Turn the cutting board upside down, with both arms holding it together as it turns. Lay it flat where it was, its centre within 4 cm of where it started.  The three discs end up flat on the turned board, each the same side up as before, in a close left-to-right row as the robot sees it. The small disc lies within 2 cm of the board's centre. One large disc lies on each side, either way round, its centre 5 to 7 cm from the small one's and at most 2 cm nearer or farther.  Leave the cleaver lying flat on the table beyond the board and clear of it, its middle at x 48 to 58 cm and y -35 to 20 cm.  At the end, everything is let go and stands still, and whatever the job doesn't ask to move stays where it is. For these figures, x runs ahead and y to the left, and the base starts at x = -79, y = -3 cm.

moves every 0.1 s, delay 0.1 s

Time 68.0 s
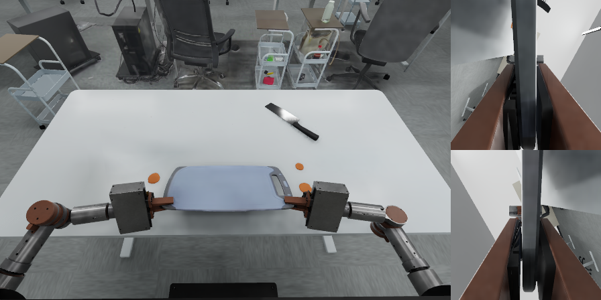C553 R547644319402511518500585447008e631640230 L465644320598512517501415553008e371640233 E500553

R501463541477500499493 L502464541477500499493
R501464536477500500493 L501465536477500500493
R501470529476500500493 L501469530476500500493
R500473525476500499493 L501473525476500500493
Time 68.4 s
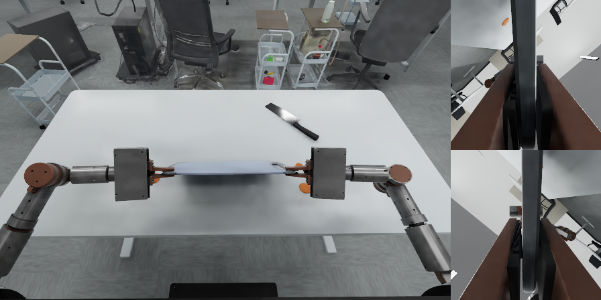C553 R548628336402517512500554416008e637639255 L465629336598519511501446584008e369639259 E500553

R501476520475499499493 L501476520475500500492
R501478517476499500493 L501477518476500500492
R500481516476500500493 L500481517476500500492
R500484516475500499493 L500484516475499500492
